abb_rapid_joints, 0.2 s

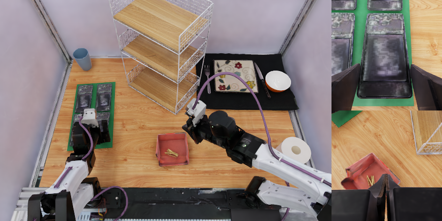R joints 51 57 41 -7 -1 0, 216 -43 209, 57 71 -40, 78 -63 0, 0. L joints 5 53 9 16 1 0, 276 325 62, 87 7 -48, 8 -100 0, 75. Camera -162 5 971, 51 2 -86, 1 -100 -2
T_ROB_R: MoveAbsJ [50.7,56.9,40.8,-7.3,-0.9,0.3], vmax, fine, tool0;
T_ROB_R: g_MoveTo 0.0;
T_ROB_L: MoveAbsJ [4.8,53.1,8.6,16.2,0.6,0.0], vmax, fine, tool0;
T_ROB_L: g_MoveTo 74.9;

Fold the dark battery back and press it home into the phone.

T_ROB_L: MoveAbsJ [5.0,56.3,5.9,21.2,0.3,0.1], vmax, fine, tool0;
T_ROB_L: g_MoveTo 34.5;
